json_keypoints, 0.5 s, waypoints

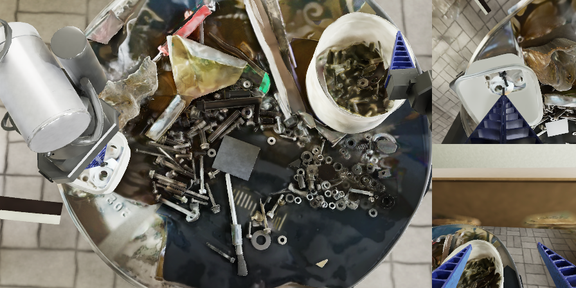R 536 -221 197, 94 15 -29, 15 -99 0, 103. L 368 224 57, 0 -1 -100, 83 -55 0, 3. Camera 186 36 879, 26 2 -97, 9 -100 0
{"right": {"points": [422.3, -238.9, 232.4, 526.2, -160.4, 197.0, 545.2, -282.3, 197.4]}, "left": {"points": [368.2, 224.1, 177.5, 377.5, 217.2, 57.5, 358.5, 229.8, 57.5]}}

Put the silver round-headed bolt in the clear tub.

{"left": {"points": [368.2, 223.7, 162.4, 375.8, 217.6, 42.4, 359.2, 228.7, 42.5]}}
